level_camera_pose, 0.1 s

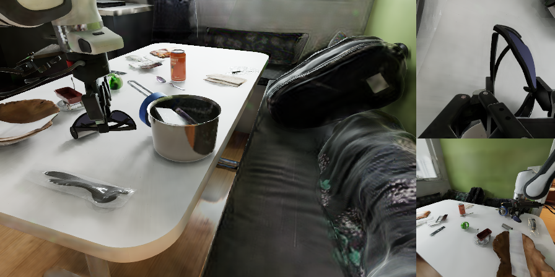R -227 288 546, 8 100 0, -15 2 99, 51. Camera 356, 2 50 86, 100 -4 0
R443572386508600500485502599051

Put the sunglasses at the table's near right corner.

R448571378507600500491501600010
